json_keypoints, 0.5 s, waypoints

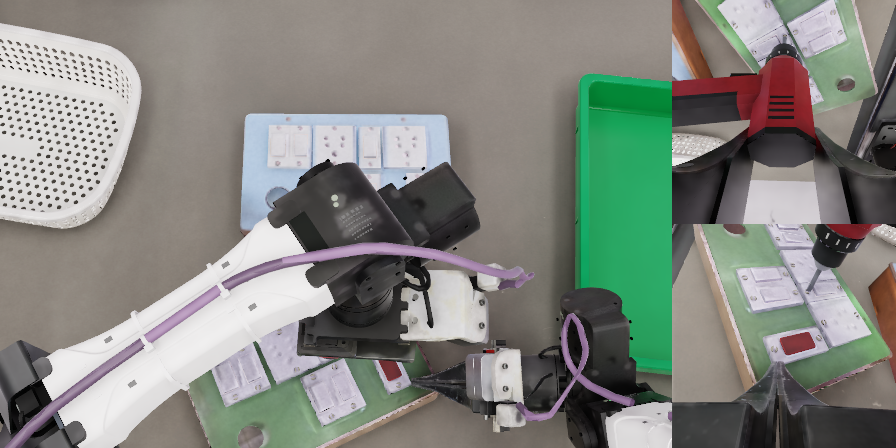R 198 -108 62, 3 98 -20, 96 3 28, 0. L 224 -1 198, 3 -7 -100, -100 5 -3, 44. Camera -4 0 962, 39 -1 -92, 1 -100 2
{"right": {"points": [194.4, -225.6, 86.8, 188.1, -108.5, 59.5, 207.3, -107.9, 65.1]}, "left": {"points": [220.7, 7.6, 317.8, 192.4, 0.6, 197.0, 256.2, -2.9, 199.2]}}

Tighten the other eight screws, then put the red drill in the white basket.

{"right": {"points": [185.0, -232.4, 74.9, 182.3, -116.9, 40.9, 201.9, -117.0, 44.9]}, "left": {"points": [231.9, -8.8, 304.4, 228.8, -0.5, 184.3, 235.9, -19.2, 184.5]}}
